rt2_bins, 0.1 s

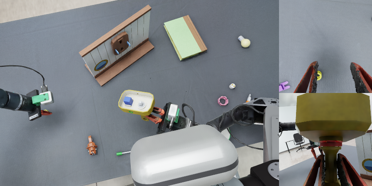R 295 15 287, 57 79 23, 82 -53 -21, 14. L 431 382 145, -6 -38 -92, -100 -2 7, 40. Camera 164 69 1029, 26 -7 -96, -25 -97 0

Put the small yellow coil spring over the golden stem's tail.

0 128 128 128 128 128 128 255 131 138 115 132 126 131 143
